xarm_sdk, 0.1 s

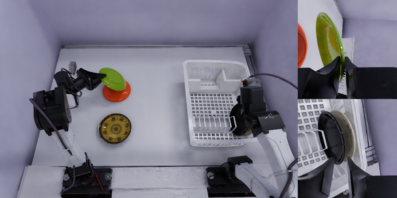R 205 -359 201, 59 -40 -70, -20 -91 36, 26. L 443 263 143, 73 -67 -13, 9 -11 99, 6. Camera -161 48 968, 50 -1 -87, -1 -100 0
right.set_servo_cartesian([205.4, -358.6, 201.4, 153.0, -38.6, 5.0])
right.set_gripper_position(238)
left.set_servo_cartesian([443.3, 263.1, 143.3, 97.7, -1.1, 47.2])
left.set_gripper_position(60)

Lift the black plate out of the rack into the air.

right.set_servo_cartesian([207.3, -361.6, 199.2, 151.9, -37.2, 5.5])
right.set_gripper_position(233)
left.set_servo_cartesian([436.9, 266.1, 142.8, 96.6, -2.2, 47.6])
left.set_gripper_position(0)
